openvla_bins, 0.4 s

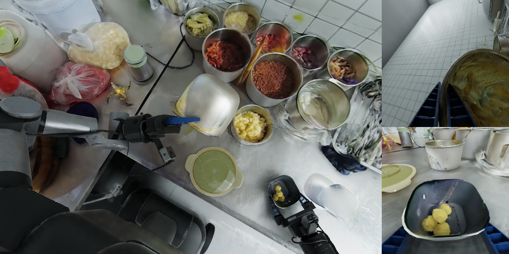R 347 256 788, -36 -76 54, 92 -38 9, 89. L 16 -22 591, 93 -10 -36, 36 3 93, 10. Camera 839, 0 -23 -97

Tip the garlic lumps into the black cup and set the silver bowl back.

128 128 128 128 128 128 121 121 52 175 14 80 110 0
